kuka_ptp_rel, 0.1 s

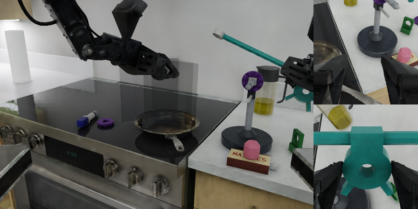R joints -6 18 54 21 -47 17, 407 -384 194, 82 -35 -46, -53 -77 -35, 58. L joints -36 13 48 24 -46 -10, 347 -21 255, 57 -76 -31, -80 -60 0, 41. Camera -290 7 397, 94 0 -33, 0 -100 0

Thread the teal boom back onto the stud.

R: PTP_REL {A1 7.97, A2 2.96, A3 1.41, A4 8.17, A5 -7.52, A6 -0.42}
R: GRIP(45.2)
L: GRIP(40.3)
